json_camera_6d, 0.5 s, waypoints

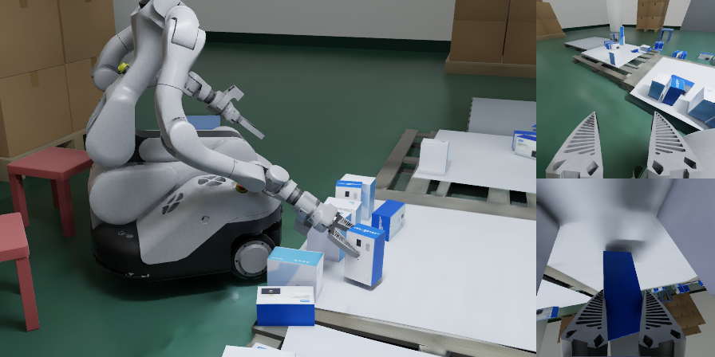R 285 208 1832, 81 59 -3, 38 -48 79, 84. L -45 -192 2396, 74 52 43, 28 35 -89, 119. Base. Camera 948, 0 -94 -34
{"right": {"position": [0.285, 0.208, 1.832], "rotation": [-0.451, 0.646, 0.616, 0.384, -0.483, 0.787], "gripper": 0.084}, "left": {"position": [-0.045, -0.192, 2.396], "rotation": [0.612, -0.783, -0.111, 0.281, 0.347, -0.895], "gripper": 0.119}, "base": [0.000, 0.000, 0.000]}

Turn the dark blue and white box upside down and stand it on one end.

{"right": {"position": [0.282, 0.217, 1.833], "rotation": [-0.455, 0.647, 0.612, 0.382, -0.480, 0.790], "gripper": 0.047}, "left": {"position": [-0.045, -0.192, 2.396], "rotation": [0.611, -0.784, -0.111, 0.281, 0.347, -0.895], "gripper": 0.119}, "base": [0.000, 0.000, 0.000]}
